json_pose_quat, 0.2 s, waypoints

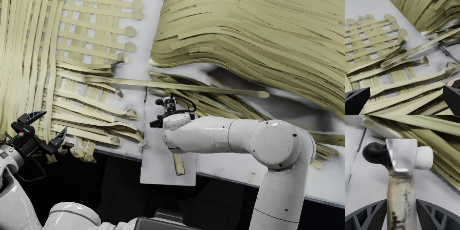R 380 71 81, 35 20 -92, 40 -91 -4, 31. L 265 420 207, 77 -28 -57, -38 -92 -6, 90. Camera 157 13 1246, 20 4 -98, 21 -98 0
{"right": {"position": [0.380, 0.071, 0.081], "rotation": [0.061, -0.958, -0.198, -0.196], "gripper": 0.031}, "left": {"position": [0.265, 0.420, 0.207], "rotation": [0.064, 0.868, -0.185, 0.457], "gripper": 0.090}}

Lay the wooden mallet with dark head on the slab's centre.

{"right": {"position": [0.366, 0.067, 0.077], "rotation": [0.033, -0.976, -0.120, -0.176], "gripper": 0.000}}
